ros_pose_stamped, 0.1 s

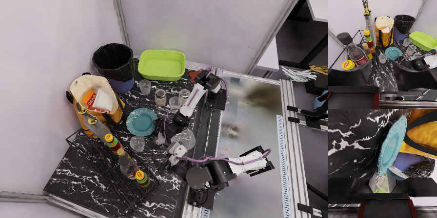R 324 28 30, 82 -1 -57, 57 1 82, 33. L 213 281 344, 91 -41 -9, -41 -91 1, 69. Camera 142 451 972, 15 -49 -86, -96 -28 0
right_pose: {position: {x: 0.3236, y: 0.0284, z: 0.0298}, orientation: {x: 0.626, y: 0.628, z: 0.322, w: 0.332}}
right_gripper: {position: 0.0334}
left_pose: {position: {x: 0.2133, y: 0.2809, z: 0.3436}, orientation: {x: 0.724, y: -0.153, z: 0.657, w: 0.146}}
left_gripper: {position: 0.0689}

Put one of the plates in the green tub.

right_pose: {position: {x: 0.3251, y: 0.0305, z: 0.0275}, orientation: {x: 0.623, y: 0.632, z: 0.324, w: 0.327}}
right_gripper: {position: 0.0325}
left_pose: {position: {x: 0.2134, y: 0.2809, z: 0.3436}, orientation: {x: 0.724, y: -0.153, z: 0.657, w: 0.146}}
left_gripper: {position: 0.0698}
